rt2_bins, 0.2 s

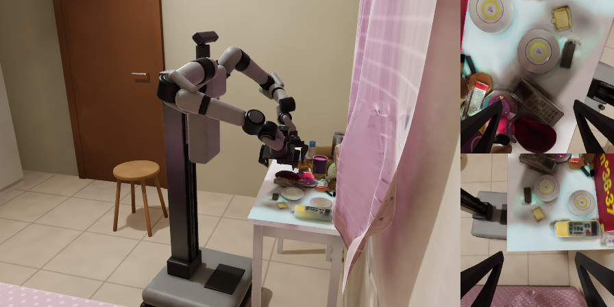R 440 -245 223, -5 57 -82, 100 8 0, 88. L 420 40 130, 13 -32 -94, -93 -38 0, 89. Base. Camera 732 -1479 728, -34 87 -34, 93 36 0

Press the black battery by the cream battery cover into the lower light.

0 128 128 128 128 128 128 0 127 129 130 129 128 128 0 128 128 128
